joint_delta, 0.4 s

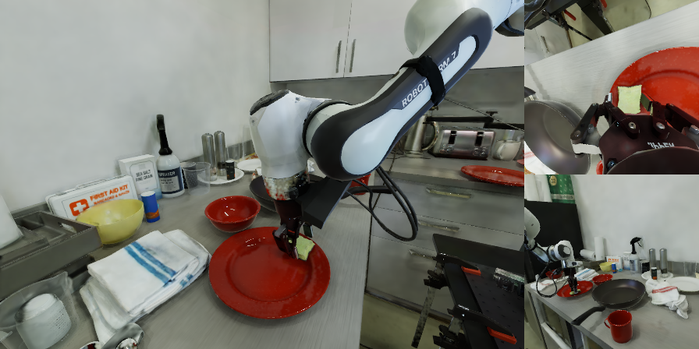R joints 13 25 10 -109 -18 120 46, 540 182 32, -13 -25 -96, 19 95 -27, 63. Camera 419 585 356, 46 -82 -34, -87 -48 -1

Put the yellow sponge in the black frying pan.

R501511499508496510501442
